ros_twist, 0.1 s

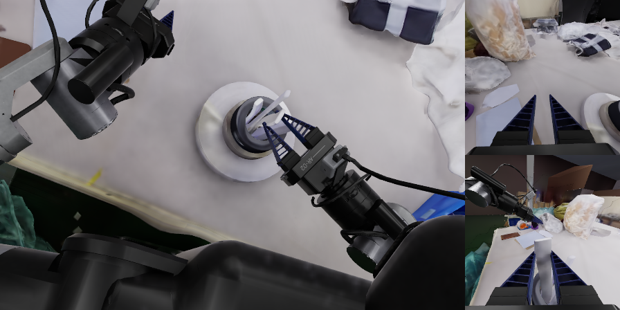R 320 29 251, 50 86 -8, 86 -49 10, 31. L 458 278 221, 87 -24 -44, -27 -96 0, 30. Camera 93 230 849, 22 -23 -95, 27 -92 29

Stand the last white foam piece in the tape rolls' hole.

right_twist: {linear: {x: -0.001, y: 0.002, z: 0.003}, angular: {x: 0.00, y: 0.00, z: 0.00}}
right_gripper: {position: 0.049}
left_twist: {linear: {x: 0.000, y: 0.000, z: 0.000}, angular: {x: 0.00, y: 0.00, z: 0.00}}
left_gripper: {position: 0.030}
